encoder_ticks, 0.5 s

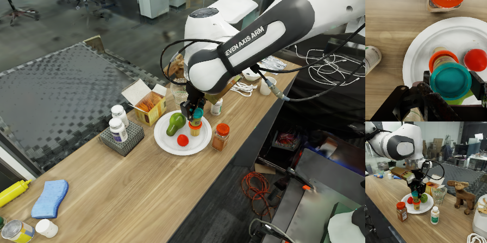R joints -1 17 0 -122 -1 139 -1, 574 -6 106, 0 0 -100, 0 100 0, 50. Camera 285 415 644, 42 -51 -75, -77 -64 0
2042,2246,2046,656,2039,3632,2033,50

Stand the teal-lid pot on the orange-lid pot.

2042,2255,2046,658,2037,3638,2035,78
